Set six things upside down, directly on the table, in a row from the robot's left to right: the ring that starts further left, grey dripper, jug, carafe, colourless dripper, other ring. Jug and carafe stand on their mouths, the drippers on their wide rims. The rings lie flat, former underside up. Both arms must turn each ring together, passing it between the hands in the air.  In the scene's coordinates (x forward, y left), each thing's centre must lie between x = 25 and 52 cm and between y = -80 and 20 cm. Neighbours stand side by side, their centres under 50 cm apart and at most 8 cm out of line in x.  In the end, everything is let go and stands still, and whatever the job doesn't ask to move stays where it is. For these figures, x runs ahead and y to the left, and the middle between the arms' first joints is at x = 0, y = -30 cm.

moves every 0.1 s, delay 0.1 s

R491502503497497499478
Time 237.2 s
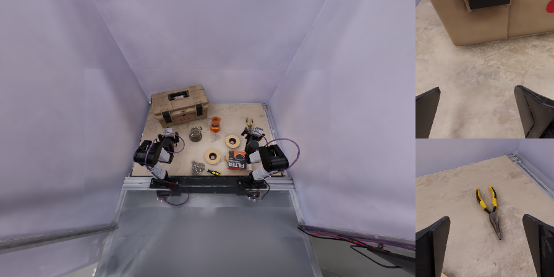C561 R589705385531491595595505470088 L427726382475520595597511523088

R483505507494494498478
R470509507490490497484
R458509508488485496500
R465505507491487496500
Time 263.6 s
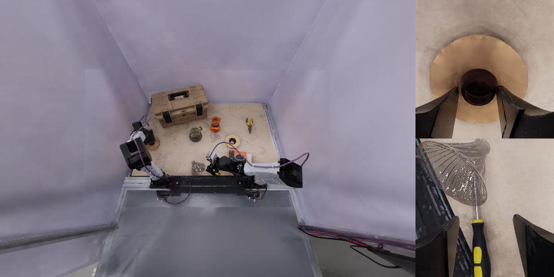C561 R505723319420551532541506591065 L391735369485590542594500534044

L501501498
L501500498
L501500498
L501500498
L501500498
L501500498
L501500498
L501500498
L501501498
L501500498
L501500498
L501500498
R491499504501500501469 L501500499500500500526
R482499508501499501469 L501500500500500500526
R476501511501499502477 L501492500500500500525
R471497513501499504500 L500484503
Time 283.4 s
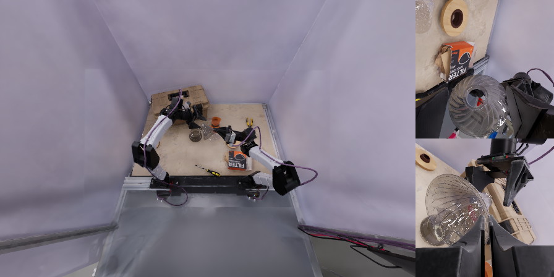C561 R512666357402487513518423561004 L497674375580555525551417522069

hold
L500500500500500500460
L500500500500500500460
L500500500500500500460
L501499499500501500468
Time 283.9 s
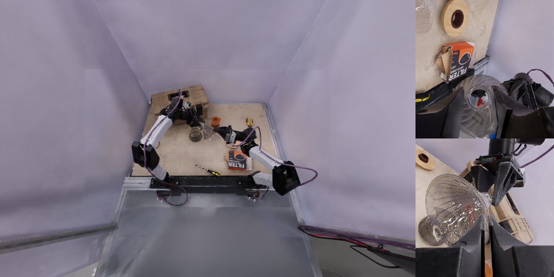C561 R513666357402487513519422560004 L497674375579555525551417522031

R499502499 L500499499500501500470
R499502499 L500499499500501500470
L500499499500500500471
L500499499
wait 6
R500501500499500500536
R500501500499500500536
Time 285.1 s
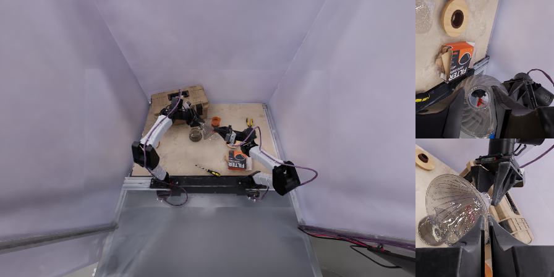C561 R513666357402487513519422560006 L497674375579555525551417522030

R500502500499500500531
hold
hold
hold
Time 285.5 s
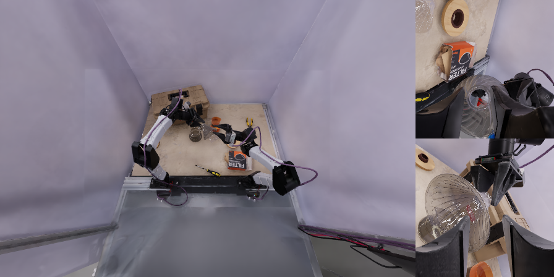C561 R513666357402487513519422560039 L497674375579556525551417522030

hold
R505500497
R509498494
R519495486 L500500501
R527494479 L498500501
R522503486492504499500 L483501501507499503490
R511514496484507499500 L468503502514498506490
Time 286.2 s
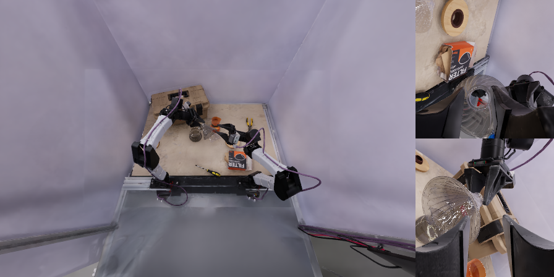C561 R518660354402484515522420556039 L497674374579555525551417522030

R502522503482506498500 L470503501513498506490
R496530516477511498500 L463503504516497508490
R490532522475514498500 L463506506517497510490
R486532527473517498500 L457512505517497511490
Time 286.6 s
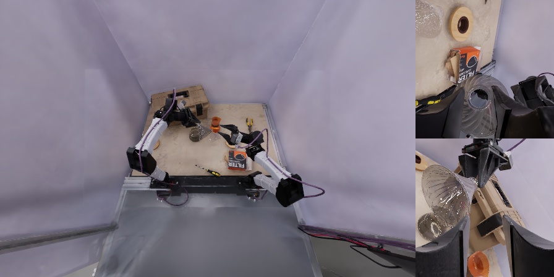C561 R519660354404484522526426562039 L489672373577555533554417512030

R486530532472520498500 L453511505519496512490
R487524534474523498500 L453509504520496512490
R487521533475524498500 L455508503520497512490
R488520531476524498500 L456508503521497513490
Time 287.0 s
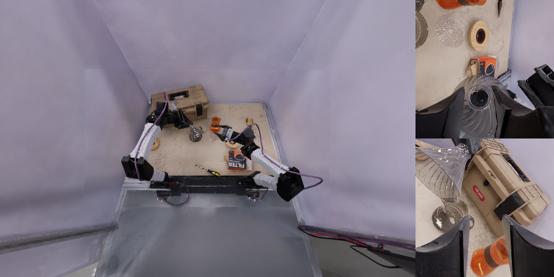C561 R513669361408495539535443574039 L476674371570555545561421502030

R489520531477524498500 L456509504521497513490
R490523530477524498500 L456511505521497514490
R489523527477524498500 L455511505520497514490
R489523525478524499500 L456513508520498515490
